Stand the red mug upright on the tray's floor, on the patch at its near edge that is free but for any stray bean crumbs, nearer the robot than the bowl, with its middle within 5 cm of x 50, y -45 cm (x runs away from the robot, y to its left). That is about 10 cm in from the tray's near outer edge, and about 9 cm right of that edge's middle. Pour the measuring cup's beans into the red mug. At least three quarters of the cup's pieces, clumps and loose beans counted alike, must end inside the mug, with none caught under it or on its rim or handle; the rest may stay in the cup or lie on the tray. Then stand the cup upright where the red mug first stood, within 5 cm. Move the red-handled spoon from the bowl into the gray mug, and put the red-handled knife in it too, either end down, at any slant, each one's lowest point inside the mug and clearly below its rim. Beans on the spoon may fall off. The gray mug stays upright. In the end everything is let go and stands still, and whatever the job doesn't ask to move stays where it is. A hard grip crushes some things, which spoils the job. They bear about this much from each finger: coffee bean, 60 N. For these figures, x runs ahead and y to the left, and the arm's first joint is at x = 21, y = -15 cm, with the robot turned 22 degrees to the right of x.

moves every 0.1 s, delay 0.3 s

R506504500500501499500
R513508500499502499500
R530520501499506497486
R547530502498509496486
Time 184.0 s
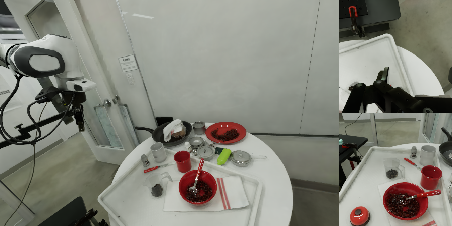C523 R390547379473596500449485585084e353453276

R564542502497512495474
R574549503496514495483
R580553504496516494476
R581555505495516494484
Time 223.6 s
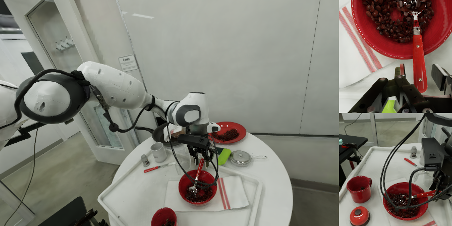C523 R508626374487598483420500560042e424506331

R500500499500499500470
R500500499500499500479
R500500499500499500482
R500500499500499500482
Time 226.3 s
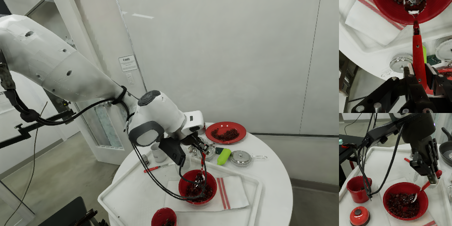C523 R513596362545586525450501586018e409471311

R470453515501489498490
R463451529500484499490
R452461543499481501490
R446472549498479502490
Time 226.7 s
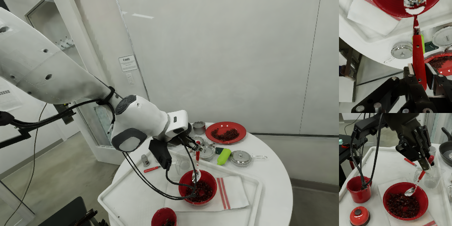C523 R508587362554579530451500587018e406467303

R443486554497480502490
R443496557497481502490
R444501560497481502490
R444503562497481502490
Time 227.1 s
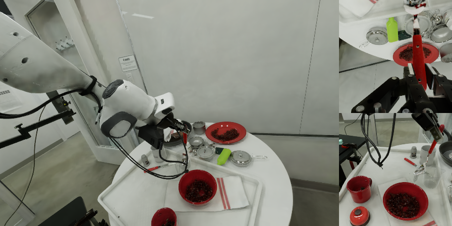C523 R497574378549577542436499577018e399462300

R446503565497481502490
R449503568497482502490
R452504570498482502490
R454505571498483503490
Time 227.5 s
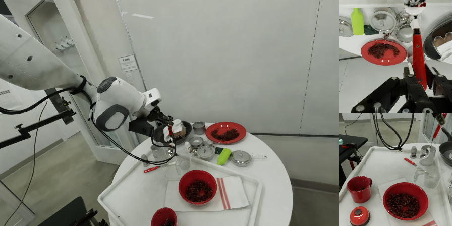C523 R480573398540577550422500562018e396461303

R460506564498484503490
R465507558498486503490
R476507543498490502490
R484507531498493502490
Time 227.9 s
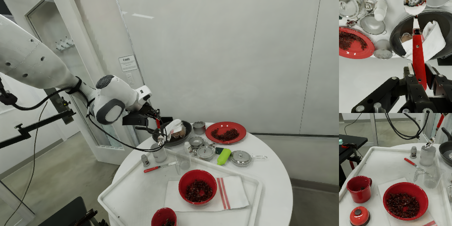C523 R464572420530577556411501545018e395463309

R494507517497496502490
R499506508497498502490
R502505502497500502490
R502505499498500502490
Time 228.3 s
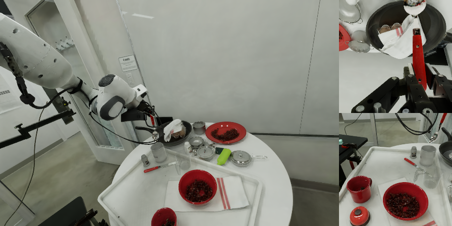C523 R455572434523577559406501535018e396465315

R501505499498500502490
R500505499498500502490
R500504499
R500503499
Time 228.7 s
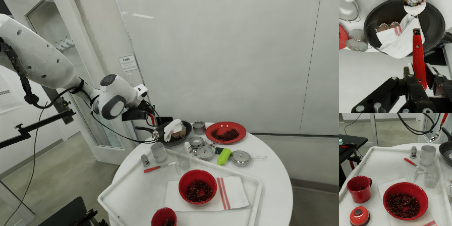C523 R455572435522577559406501534018e396466316

R500501500
hold
hold
hold
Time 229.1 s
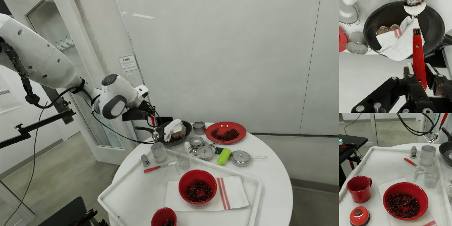C523 R455573435521579558406500534018e397466316

hold
R499505499
R499511499
R499524497
R499536496
R499545495
R500552494
